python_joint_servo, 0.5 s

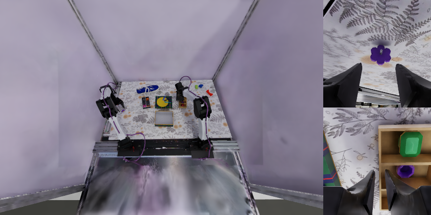R joints 20 125 96 -39 11 24, 452 -155 34, 41 -4 -91, -10 -99 0, 17. L joints 23 132 111 -79 4 -24, 351 433 51, -13 -12 -98, 74 -68 -1, 49. Camera -169 10 958, 50 2 -86, 0 -100 -2
right.servo_j([0.356, 2.174, 1.669, -0.681, 0.190, 0.420])
right.gripper.move(0.017)
left.servo_j([0.410, 2.301, 1.935, -1.377, 0.064, -0.413])
left.gripper.move(0.049)

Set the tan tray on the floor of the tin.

right.servo_j([0.356, 2.174, 1.669, -0.681, 0.191, 0.420])
right.gripper.move(0.000)
left.servo_j([0.402, 2.282, 1.914, -1.358, 0.063, -0.416])
left.gripper.move(0.050)
